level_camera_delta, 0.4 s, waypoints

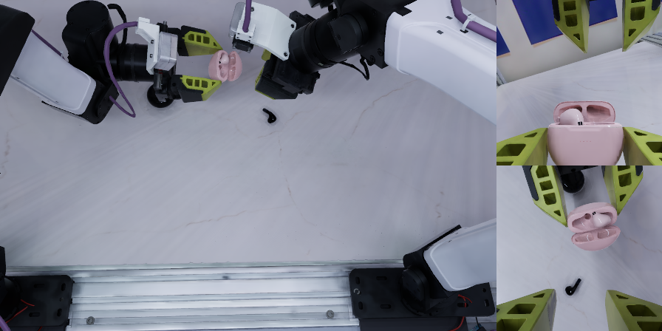R 25 548 394, -52 81 27, 23 -17 96, 35. L -50 590 430, 100 3 -3, -4 27 -96, 50. Camera 706, 0 91 41, 100 0 0

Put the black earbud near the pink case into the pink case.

R513547495508561524501 L500500500500500500459
